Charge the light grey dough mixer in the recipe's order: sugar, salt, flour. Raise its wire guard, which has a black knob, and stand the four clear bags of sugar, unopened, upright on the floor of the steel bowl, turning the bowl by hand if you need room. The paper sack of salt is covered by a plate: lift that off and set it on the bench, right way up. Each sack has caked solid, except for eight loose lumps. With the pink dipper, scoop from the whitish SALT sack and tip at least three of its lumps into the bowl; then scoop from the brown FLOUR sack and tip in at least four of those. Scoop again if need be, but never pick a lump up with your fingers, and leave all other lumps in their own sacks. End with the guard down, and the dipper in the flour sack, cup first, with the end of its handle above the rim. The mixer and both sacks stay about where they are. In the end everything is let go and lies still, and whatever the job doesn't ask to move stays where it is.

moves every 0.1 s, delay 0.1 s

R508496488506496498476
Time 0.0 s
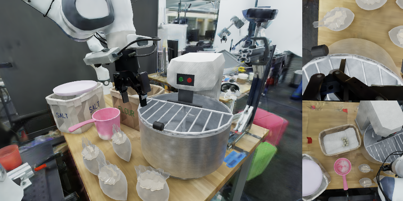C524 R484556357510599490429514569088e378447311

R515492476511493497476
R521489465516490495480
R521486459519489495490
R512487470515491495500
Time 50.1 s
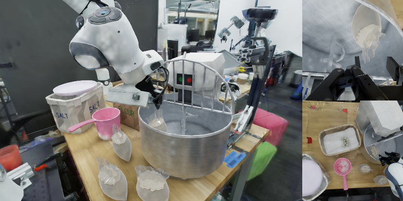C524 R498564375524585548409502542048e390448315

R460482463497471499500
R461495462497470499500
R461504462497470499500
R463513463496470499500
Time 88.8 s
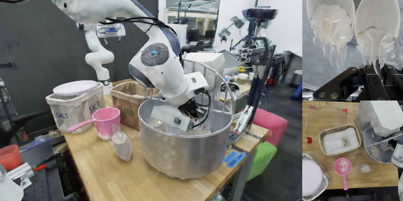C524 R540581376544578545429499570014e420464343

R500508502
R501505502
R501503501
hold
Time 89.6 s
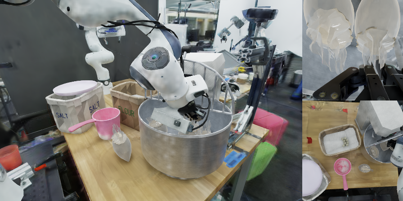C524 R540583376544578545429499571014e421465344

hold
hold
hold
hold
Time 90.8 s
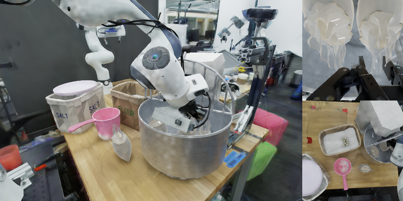C524 R541582377544577546429499570035e421465344

R497503497
R497503498
R498502499
hold
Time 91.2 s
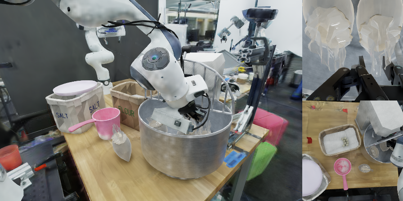C524 R540583376543578545429499570035e421465344

R494490494
R489479489
R483469484
R478461482
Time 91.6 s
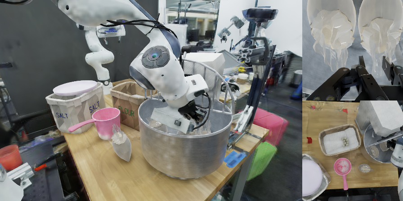C524 R539582374543579544428500570035e420463342

R466462487500496500513
R456466492498491501513
R460476497498491501509
R455482503497488501500
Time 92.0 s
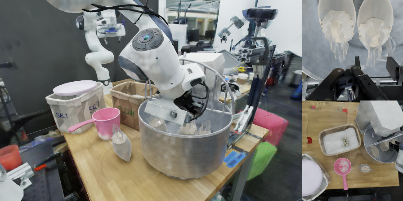C524 R533573370541580544425502566048e413457335

R451487506496485502500
R455490506496486502500
R452489507496485502500
R449488507495483502500
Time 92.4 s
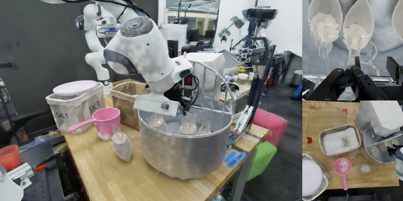C524 R522570371534583544416506554048e405453329

R455489507496485502500
R452488508497484503500
R449488508496482503500
R454489507497485503500
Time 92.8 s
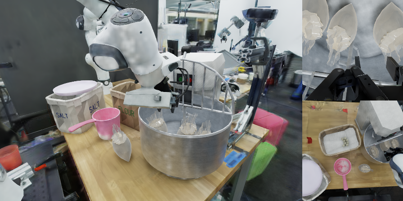C524 R510568372526587542408509539048e399450322

R452488508497484503500
R449488509496483503500
R455490507497485503500
R453490506496485503500
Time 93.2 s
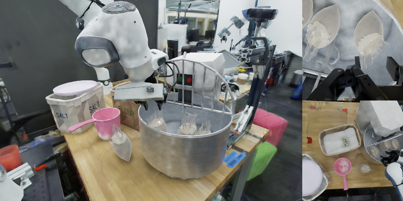C524 R498566374518590540403510522048e392448316

R450491505495483503500
R456492503495486503500
R454494503495485503500
R452496503494483503500
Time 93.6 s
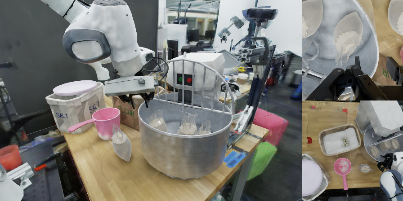C524 R486565376510593536401509504048e386448311

R460497501495486503500
R460505501494484503500
R460512501493482503500
R463523501492480503500
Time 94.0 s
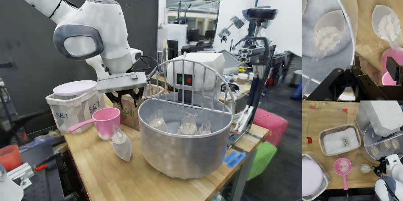C524 R474566377503595530401507488048e382448308

R468527501493479503500
R475528502494481503500
R482526502495484503500
R488523502495487503500
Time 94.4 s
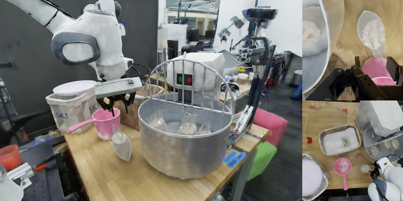C524 R465574377497597523405504469048e382448309

R492519502496489502500
R494516503497491501500
R496512503498492501500
R497511504499493501500
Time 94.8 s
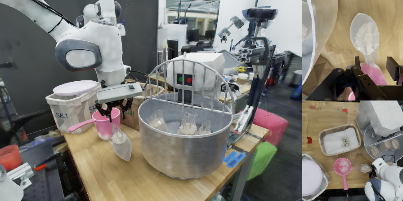C524 R462579377493598518408501460048e385448312

R498510504499494500500
R499510504499494500500
R499509504499495500500
R500507503499496500500
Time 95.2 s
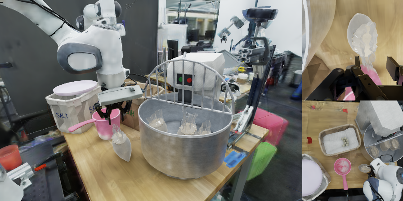C524 R460582377492598516410500456048e387448314

R501504503500497500500
R502502503
R502501504
R502501504
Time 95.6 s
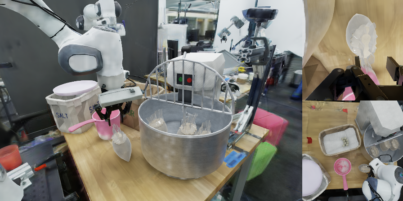C524 R460583377492599515411499454048e387448315

R502501504
R502501503
R502500503
R502500502
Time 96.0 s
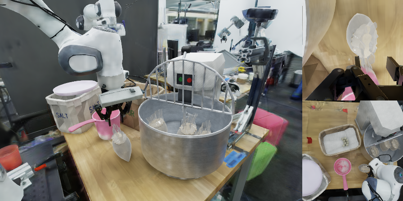C524 R460584378492599515412500453048e388448315

R502499502
R502499502
R501499502
hold
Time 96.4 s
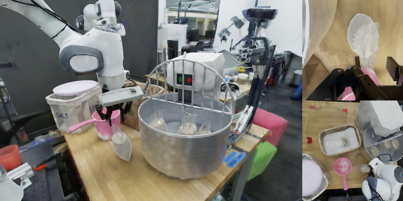C524 R461584378492599515412500453048e388448316

hold
hold
hold
hold
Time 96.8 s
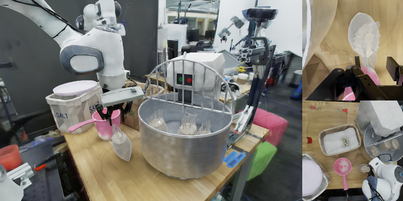C524 R461584378492598515412500453048e388448316

R499512500
R499521500
R500527500
R500524499
R500522499
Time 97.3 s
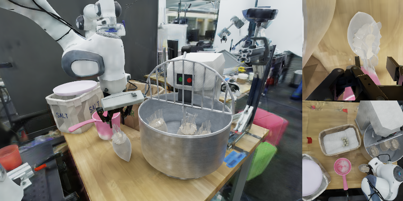C524 R460588379491598516412499453048e391448319

R501518499
R501516499
R501514499
R501512499
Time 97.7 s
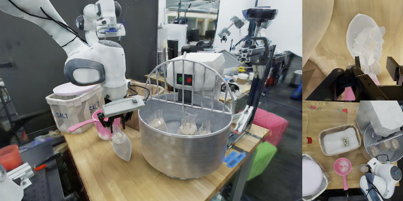C524 R460593379490598515412499453048e394449324

R501511499
R501511500
R501511500
R501508500
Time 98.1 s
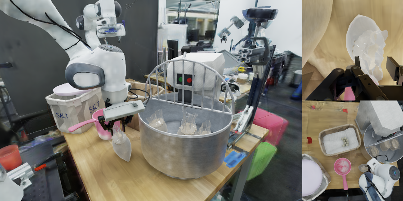C524 R460596379490598516412499453048e396450326

R502505500
R502502500500499499460
R502501501500499499460
R501500500500499499460
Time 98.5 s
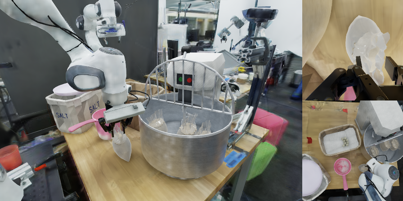C524 R460598379490598515412499453039e397450328

R501501500500500499466
R501501500500500499476
R500501500500500499486
R500501500500500499486
